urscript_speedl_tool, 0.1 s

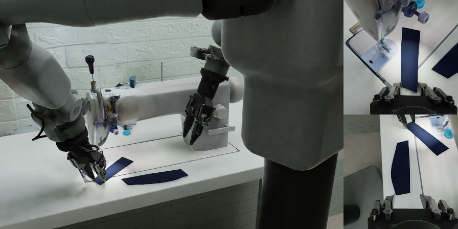R 46 459 1040, -34 93 -12, -32 0 95, 54. L -195 550 976, 19 88 44, 91 1 -41, 34. Camera 561, 0 35 94, 100 0 0

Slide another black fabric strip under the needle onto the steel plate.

speedl(in_tool([-0.121, 0.008, -0.087, 0.06, -0.01, -0.06]), a=5) # right
rq_move(101) # right
speedl(in_tool([0.000, 0.000, 0.000, 0.00, 0.00, 0.00]), a=5) # left
rq_move(171) # left
